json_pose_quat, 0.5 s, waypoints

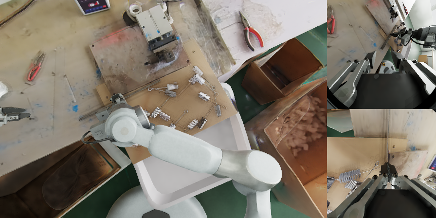R 541 111 21, 39 19 -90, 80 40 44, 2. L 481 374 161, 18 -71 -68, -38 -69 62, 45. Camera 391 -42 918, 13 0 -99, 0 -100 0
{"right": {"position": [0.541, 0.111, 0.021], "rotation": [0.121, 0.513, 0.829, 0.188], "gripper": 0.002}, "left": {"position": [0.481, 0.374, 0.161], "rotation": [0.368, 0.905, -0.146, 0.159], "gripper": 0.045}}

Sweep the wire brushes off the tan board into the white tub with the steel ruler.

{"right": {"position": [0.496, 0.082, 0.015], "rotation": [0.097, 0.412, 0.883, 0.203], "gripper": 0.000}, "left": {"position": [0.481, 0.374, 0.162], "rotation": [0.367, 0.905, -0.146, 0.158], "gripper": 0.046}}
